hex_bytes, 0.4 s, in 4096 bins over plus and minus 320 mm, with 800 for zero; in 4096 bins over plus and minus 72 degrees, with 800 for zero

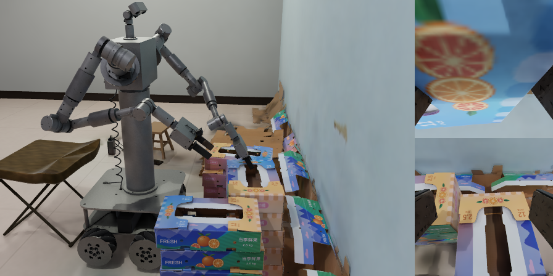R 5 541 1334, 79 61 -8, -11 1 -99, 78. L 234 809 1809, 50 86 -1, 2 0 100, 66. Camera 1261, 0 34 94, 100 0 0

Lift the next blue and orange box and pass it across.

8008008008008008000007FC7F57FE80C7FC7FC001
